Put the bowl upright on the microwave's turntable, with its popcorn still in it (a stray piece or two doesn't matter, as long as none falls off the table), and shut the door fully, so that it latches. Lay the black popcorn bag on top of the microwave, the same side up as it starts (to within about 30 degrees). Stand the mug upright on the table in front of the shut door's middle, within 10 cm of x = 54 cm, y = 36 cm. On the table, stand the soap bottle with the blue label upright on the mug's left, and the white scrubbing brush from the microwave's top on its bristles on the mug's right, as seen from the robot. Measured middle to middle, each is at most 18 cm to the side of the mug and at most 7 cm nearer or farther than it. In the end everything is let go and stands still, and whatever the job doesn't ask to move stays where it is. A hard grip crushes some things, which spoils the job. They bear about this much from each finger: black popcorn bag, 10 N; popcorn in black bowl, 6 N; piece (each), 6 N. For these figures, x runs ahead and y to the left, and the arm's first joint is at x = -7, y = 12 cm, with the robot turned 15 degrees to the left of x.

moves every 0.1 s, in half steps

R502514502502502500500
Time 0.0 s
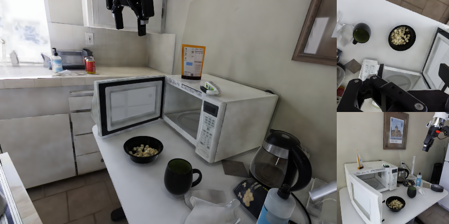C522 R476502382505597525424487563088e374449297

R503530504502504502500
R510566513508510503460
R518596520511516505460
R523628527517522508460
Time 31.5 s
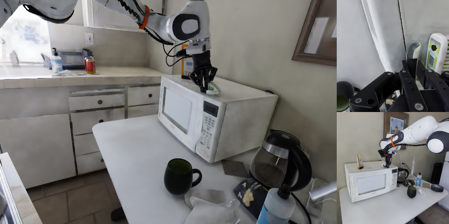C522 R547553450525597508592474530018e429477382

R500498500500500500481
R500498500500500500485
R500498500500500500485
R500498500500500500485
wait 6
R498492500
R498484500
R498466500
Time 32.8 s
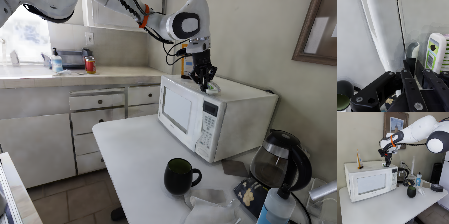C522 R547552450525597508592474530016e429477382

R498450500
R498446498
R496448498
R497466496
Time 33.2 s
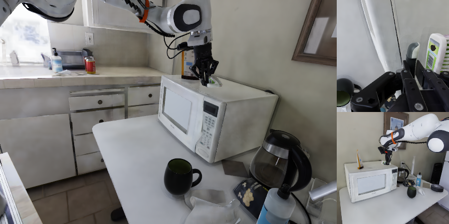C522 R547545450524597508592474530016e429476381

R499482494
R499494494
R499498494
R499500494
R499498494
R501498494
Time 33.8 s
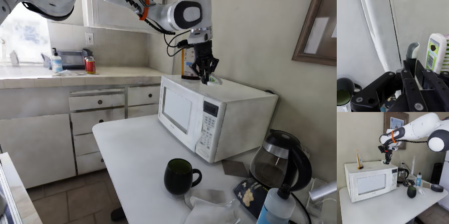C522 R547543450524597509592474530016e429475381

R499498494
R499498496
hold
hold
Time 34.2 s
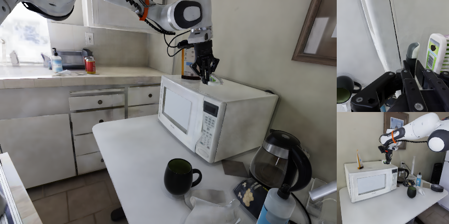C522 R547543449525597507592474530016e429475381

R496500501
R496502501
hold
hold
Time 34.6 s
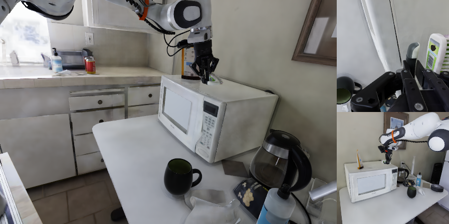C522 R547543450525597508592474530016e429475381

hold
hold
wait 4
R491492495498494498490
R481486490495490495490
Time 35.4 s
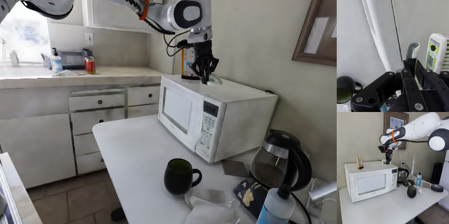C522 R546543449524597507592475530016e427474380

R455486474483476488490
R432490461476464483490
R410504446465452477490
R395518436457444476490
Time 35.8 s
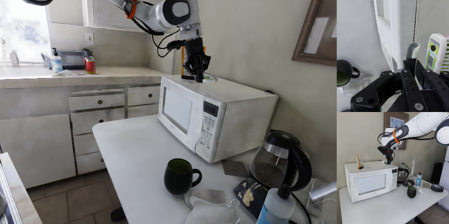C522 R538542445533594497583473548016e418467378

R394534432450438480490
R400546433446436481490
R417558437441434485490
R433564443437434486490
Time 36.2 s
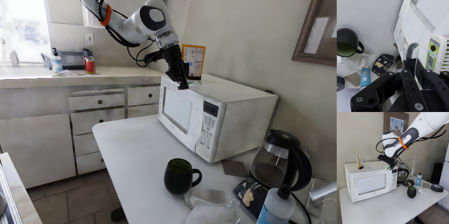C522 R521550436545587481561486578016e404459375

R454572452435436488490
R470574462431440489490
R492576471429442491490
R508576481425444491490
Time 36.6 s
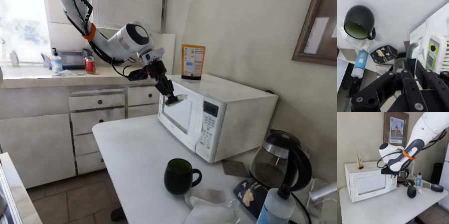C522 R511564430554577466535516592016e397461378

R519582490420448492490
R527586497416450494490
R530588502414456497490
R534586504411460499490
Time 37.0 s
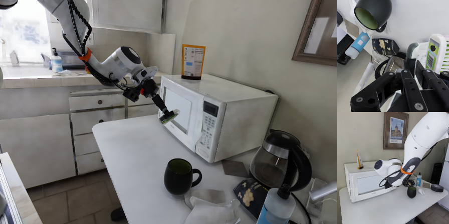C522 R508580427564562454511552585016e394473389

R539582511413466501490
R541580513415470503490
R539576513421476504490
R536574515425480505490
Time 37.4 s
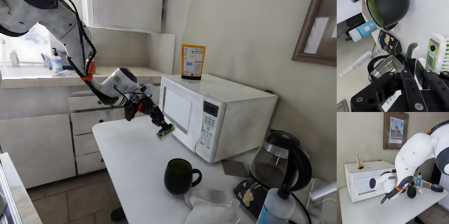C522 R508594426569544443496581558016e394490399

R534570514433484506490
R532570514439486506490
R529566514447490505490
R527562513451492504490
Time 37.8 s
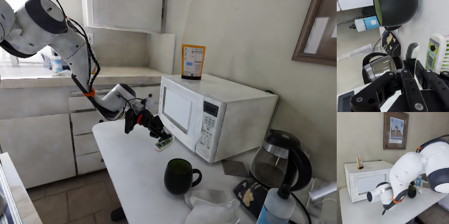C522 R508605425571530437489594532016e396505404

R525556513457494503490
R523552513463494503490
R523546511473496503490
R523542511480498501490
